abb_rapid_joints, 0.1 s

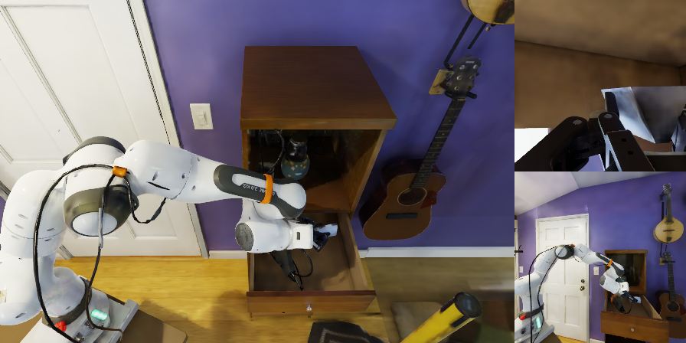R joints -51 34 0 -97 122 168 -127, 628 480 -418, 51 65 -56, -78 63 2, 34. Camera 624 -75 401, -26 64 -72, 92 38 0
MoveAbsJ [-50.5,33.8,-0.3,-97.1,121.8,168.3,-127.5], vmax, fine, tool0;
g_MoveTo 34.4;

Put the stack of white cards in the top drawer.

MoveAbsJ [-48.2,39.2,-3.5,-92.3,128.4,168.0,-132.6], vmax, fine, tool0;
g_MoveTo 0.3;
